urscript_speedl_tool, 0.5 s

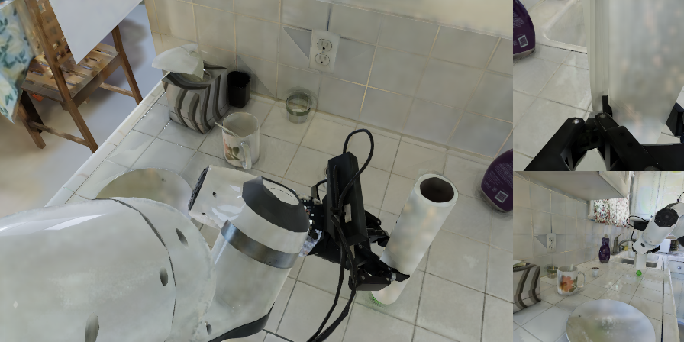R 223 611 322, 88 47 -5, -5 -1 -100, 50. Camera 760, 0 77 64, 100 0 0

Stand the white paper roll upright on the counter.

speedl(in_tool([-0.023, -0.001, 0.013, 0.00, 0.00, 0.00]), a=5)
rq_move(223)
